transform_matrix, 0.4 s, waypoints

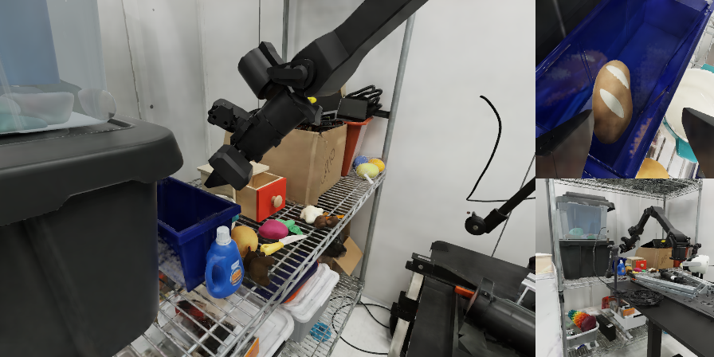R 603 44 188, 64 32 -69, 52 -85 9, 56. Camera 256 324 357, 59 -72 -37, -77 -64 2
matrix: 0.562 0.519 0.644 0.603 0.415 -0.850 0.324 0.044 0.716 0.085 -0.693 0.188; gripper: 0.056

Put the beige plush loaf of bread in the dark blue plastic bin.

matrix: 0.566 0.519 0.640 0.601 0.415 -0.851 0.323 0.042 0.713 0.083 -0.697 0.192
